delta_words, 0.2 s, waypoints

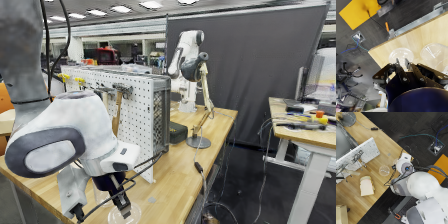R -113 401 362, 18 98 12, -58 1 81, 26. Camera 467, 1 30 96, 100 -3 0

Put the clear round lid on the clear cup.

R left 21 up 84 away 9 tipnear 4 ccw 10 tipleft 4 close 25
